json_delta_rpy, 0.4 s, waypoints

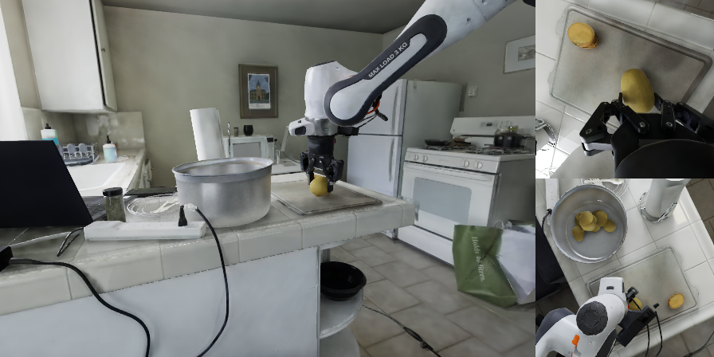R 659 -5 43, 13 -21 -97, -99 8 -15, 68. Camera 219 692 243, 67 -71 -21, -73 -68 -3

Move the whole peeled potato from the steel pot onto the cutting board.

{"arm": {"position": {"x": 10.7, "y": -1.3, "z": -2.2}, "rotation": {"roll": -1.4, "pitch": -0.6, "yaw": 0.5}, "grip": 1.00}}
